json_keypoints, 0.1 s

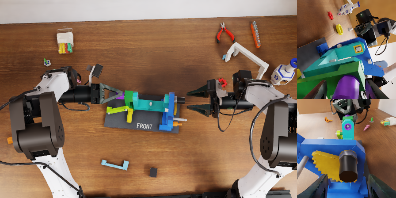R 322 -124 133, 11 98 -17, 99 -11 -4, 45. L 359 117 128, 3 -99 -15, -36 -15 92, 43. Camera 33 35 906, 36 -2 -93, -4 -100 1
{"right": {"points": [309.5, -241.6, 153.2, 290.0, -120.2, 134.5, 354.7, -127.7, 132.0]}, "left": {"points": [355.6, 235.4, 145.7, 348.1, 112.0, 157.0, 370.6, 121.6, 98.5]}}

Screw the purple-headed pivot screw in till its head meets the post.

{"right": {"points": [309.7, -241.6, 153.3, 290.0, -120.2, 134.6, 355.1, -127.7, 132.2]}, "left": {"points": [352.9, 235.5, 145.4, 363.0, 112.4, 158.7, 350.6, 121.5, 96.3]}}
